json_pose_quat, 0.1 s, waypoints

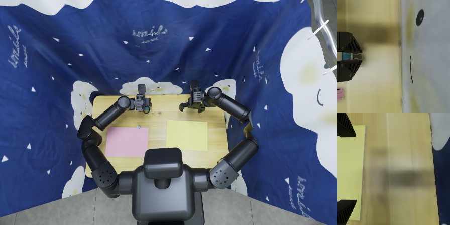R 410 -189 123, -5 10 -99, -10 -99 -10, 108. L 498 108 54, 21 -1 -98, -7 -100 0, 13. Camera 58 -39 1273, 29 0 -96, -6 -100 -1
{"right": {"position": [0.410, -0.189, 0.123], "rotation": [0.051, -0.997, 0.050, 0.028], "gripper": 0.108}, "left": {"position": [0.498, 0.108, 0.054], "rotation": [0.002, 0.994, -0.032, 0.104], "gripper": 0.013}}

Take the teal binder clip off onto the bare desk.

{"right": {"position": [0.410, -0.188, 0.123], "rotation": [0.051, -0.997, 0.048, 0.032]}, "left": {"position": [0.498, 0.110, 0.035], "rotation": [0.003, 0.994, -0.029, 0.107], "gripper": 0.026}}
